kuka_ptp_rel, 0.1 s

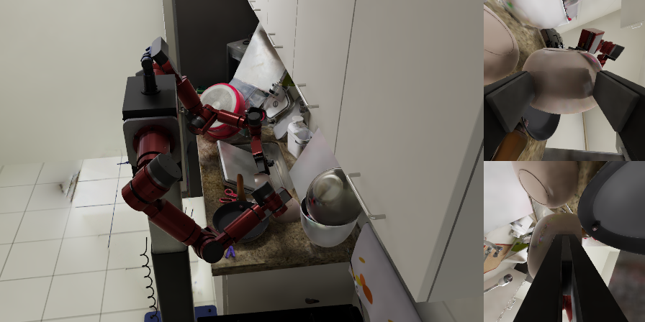R joints 133 -84 62 75 73 -79 -91, 415 -159 291, 3 85 -53, -83 -28 -49, 0. L joints -117 -93 132 -67 -94 53 11, 428 -1 303, -4 -98 -17, -30 -15 94, 61. Camera 109 -1553 1459, 12 82 -56, 99 -14 0

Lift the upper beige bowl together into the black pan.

R: PTP_REL {A1 0.06, A2 0.05, A3 0.20, A4 -0.27, A5 0.34, A6 -0.29, A7 0.28}
L: PTP_REL {A1 -0.08, A2 0.19, A3 0.65, A4 -0.37, A5 0.28, A6 -0.46, A7 -1.39}
L: GRIP(59.7)
